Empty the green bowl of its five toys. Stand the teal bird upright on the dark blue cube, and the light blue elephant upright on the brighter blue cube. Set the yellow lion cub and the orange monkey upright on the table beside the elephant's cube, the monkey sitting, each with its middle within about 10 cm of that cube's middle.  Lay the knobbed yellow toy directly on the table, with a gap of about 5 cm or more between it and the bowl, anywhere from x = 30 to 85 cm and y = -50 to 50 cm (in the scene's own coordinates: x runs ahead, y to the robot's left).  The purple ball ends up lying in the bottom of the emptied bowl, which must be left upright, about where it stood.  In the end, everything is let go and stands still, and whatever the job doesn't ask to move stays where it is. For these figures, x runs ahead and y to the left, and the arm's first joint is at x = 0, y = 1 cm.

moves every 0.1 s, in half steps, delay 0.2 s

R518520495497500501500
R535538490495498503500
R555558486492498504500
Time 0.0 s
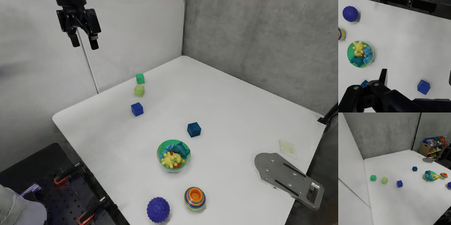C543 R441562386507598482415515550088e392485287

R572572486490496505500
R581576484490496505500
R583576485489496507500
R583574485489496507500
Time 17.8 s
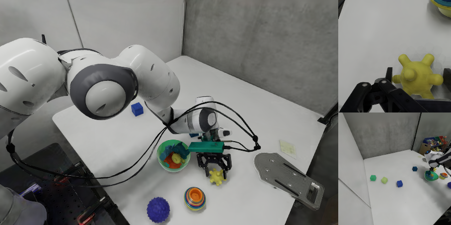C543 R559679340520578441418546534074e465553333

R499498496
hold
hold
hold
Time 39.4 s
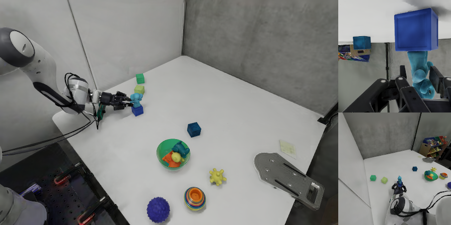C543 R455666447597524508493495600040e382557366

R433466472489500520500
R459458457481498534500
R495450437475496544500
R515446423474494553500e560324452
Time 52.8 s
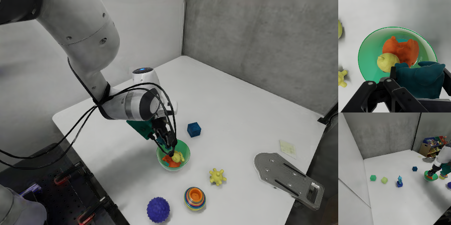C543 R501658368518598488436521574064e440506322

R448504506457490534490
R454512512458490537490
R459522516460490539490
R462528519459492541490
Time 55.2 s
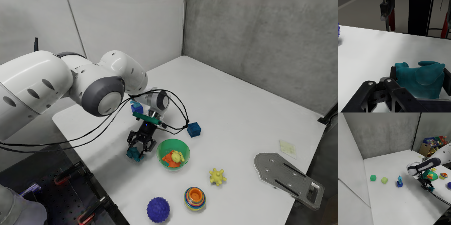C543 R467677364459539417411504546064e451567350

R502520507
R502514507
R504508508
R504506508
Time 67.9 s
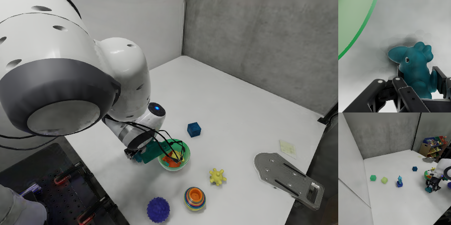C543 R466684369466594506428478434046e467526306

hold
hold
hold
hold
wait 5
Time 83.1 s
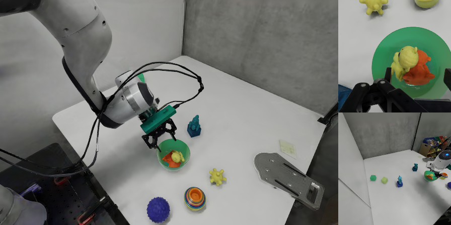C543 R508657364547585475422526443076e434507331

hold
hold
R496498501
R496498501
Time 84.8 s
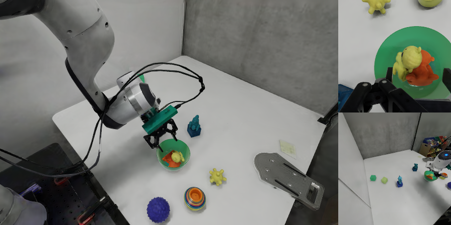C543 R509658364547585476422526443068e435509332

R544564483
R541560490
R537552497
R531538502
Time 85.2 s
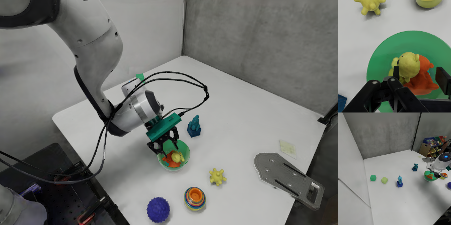C543 R511663360545586475422524443056e438512333

R527534502
R527530502
R525530500
R526530498
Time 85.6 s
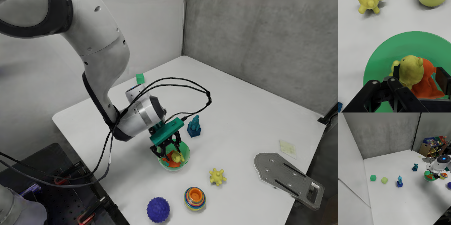C543 R514669359544586475422524442056e441516335

R524530497
R524530497
R523526499
R521522501
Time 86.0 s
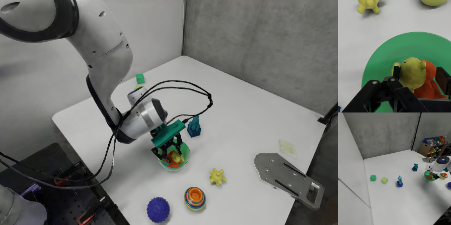C543 R515671359545586475422524442056e443519336

R518516502
R516514503
R514512502
R514510502
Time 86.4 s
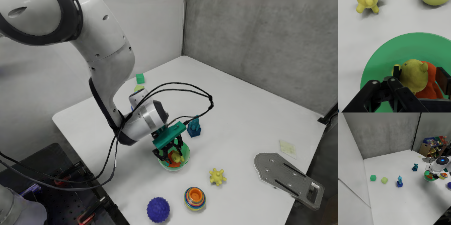C543 R516673359545586475422524442056e444520337

R513510500
R508508501
R504506499
R501502503
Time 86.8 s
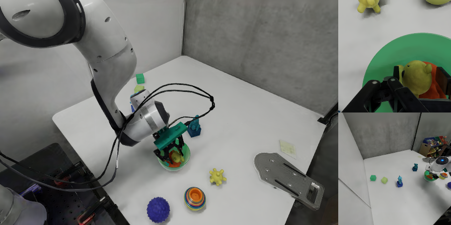C543 R518674359545586476422524442056e444521337

hold
hold
R497496501
R496498501
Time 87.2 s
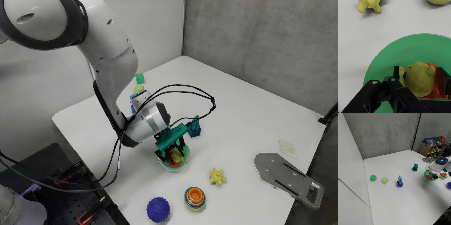C543 R518675359544586476422524442056e445522337

R496498499
R496498499
R496498499
R496498499
R496498499
R496498499499500502460
R496498499499500502460
R496498499499500502460
R499496497497500501460
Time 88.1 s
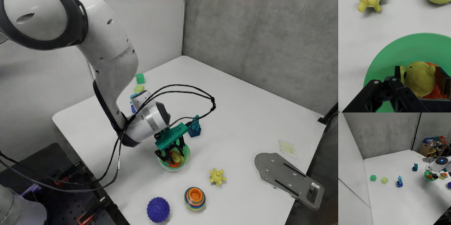C543 R518675359544586476422524442048e445522337

R499498497497500501466
R499498497497500501467
R499498497497500501467
R499498497500500500467
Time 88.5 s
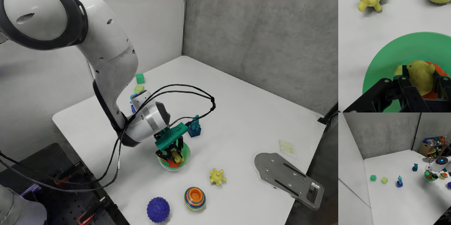C543 R518675359544586476422524442033e445522337

R499498496
R499498496
R499498496
R499498497
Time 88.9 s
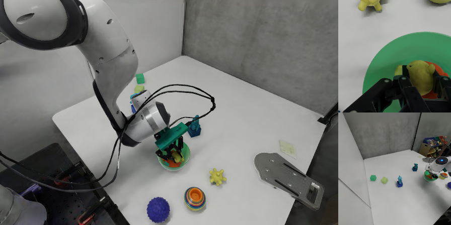C543 R518675359544586476422524442033e445522337

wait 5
R503482499
R503464499
R503446499
R501432498
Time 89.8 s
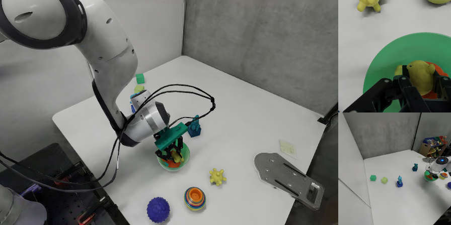C543 R518674359544587476422524442033e445521336

R499406497
R494384498
R472378520498506508490
R450380543498514512490
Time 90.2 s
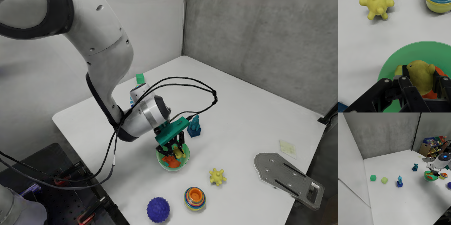C543 R519664359546586477423526442033e442515332

R432410560499518515490
R424440570501518515490
R426466571501518515490
R448488550500514513490
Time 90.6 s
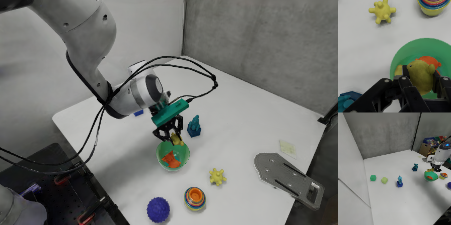C543 R516649364542587474418523447033e436505325

R455496555500514513490
R456500563500516513490
R449500578499520515490
R461504567498516512490
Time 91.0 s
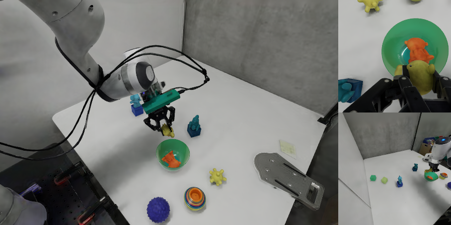C543 R505644372534590472413519454033e432502324

R459512573498516512490
R455522578498518512490
R449528586499520515490
R460528575499518510490
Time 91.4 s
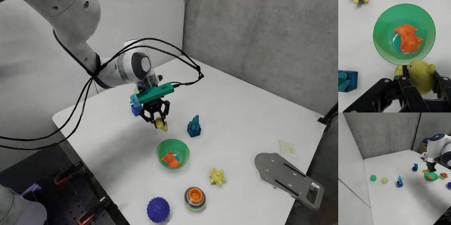C543 R497642381526591469408514463033e431503327

R459532579499520510490
R455536580499522510490
R447540590498524512490
R458536577499520510490
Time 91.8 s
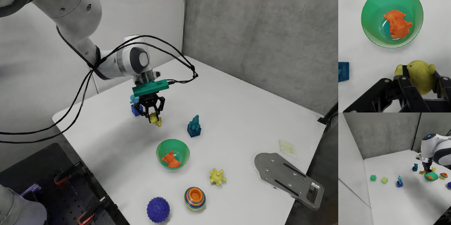C543 R490643389519593467405509470033e432506331

R455542578497520510490
R453548579497522510490
R446552588496526511490
R459548575497520510490
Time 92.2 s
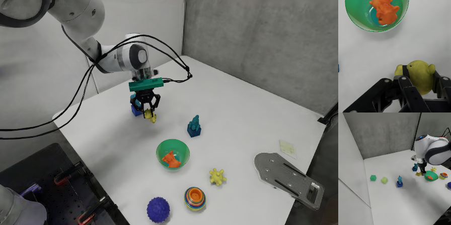C543 R483645398512593465403504478032e433511336

R456554576497520510490
R454560577497522510490
R447566584496524511490
R458558570497520510490
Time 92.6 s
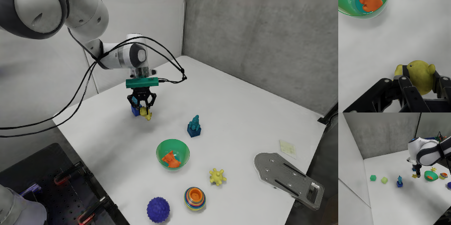C543 R477649405506593463401501485032e434516341

R460562569497518510490
R463564562496518507490
R464564558496516507490
R465562554496516507490
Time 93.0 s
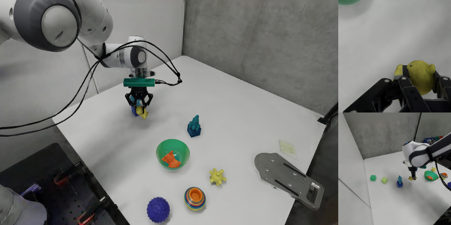C543 R470655414499592462400496494032e435525347

R469556549498514506490
R476552541498512506490
R484548530499508504490
R486546525499508504490
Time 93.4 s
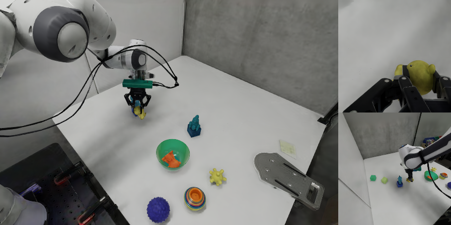C543 R466661419495592461400494499032e436532351

R487544521497506503490
R486542518497506501490
R486542518497506501490
R486540518499506502490
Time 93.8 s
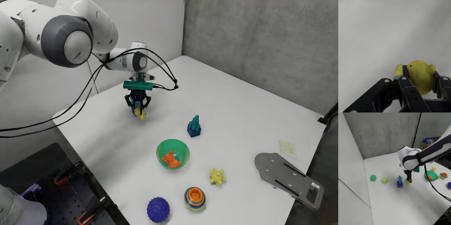C543 R466664421493592461400493501032e436536353

R486534517499506502490
R489530515
R489526515
R489524515
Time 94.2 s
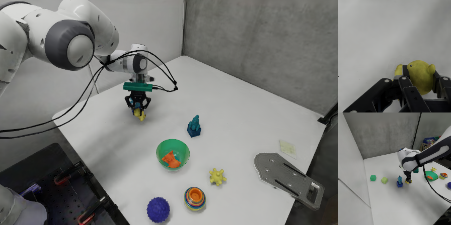C543 R465666421493592461400493501032e436538354

R487524513
R487524513
R490522511
R496518507
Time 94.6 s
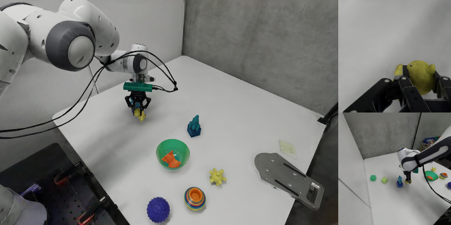C543 R465667422492592461400492502032e436539354

R501508503
R504500499
R503496499
R503494499
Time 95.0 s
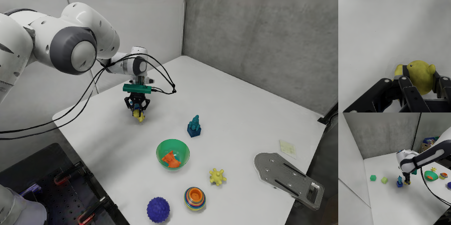C543 R463670423491592461400492504032e436542355

R501496498
R499496496
R497498495
R497498495
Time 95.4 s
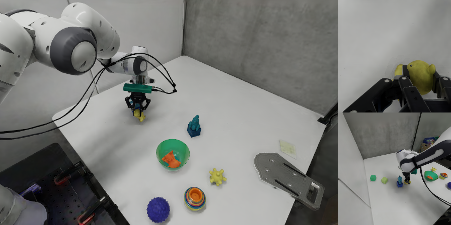C543 R464670424491592461400492504032e436542355

R497498495
R497498495
R499498496
R497500497504500506490
R497504497511500512490
R496510499515500518490
R498514499520498521490
R499516502519498519490
R497518501517498514490
R496514505512498508490
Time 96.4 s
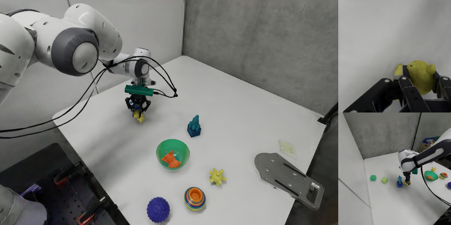C543 R463671423485592464401486504032e438542354

R493514508511498506490
R492516510509498505490
R494516511507498504490
R499514510507498504490
